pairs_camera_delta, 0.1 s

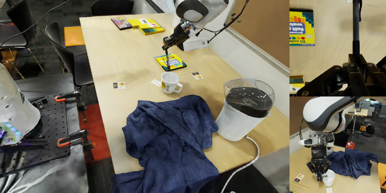R 105 -248 848, -46 26 85, -80 29 -52, 10. Camera 649, 9 -68 -73

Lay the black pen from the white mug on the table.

position x=-48 y=+32 z=-10 rotation rx=-7.2 ry=+2.9 rz=-5.0 grip=-10
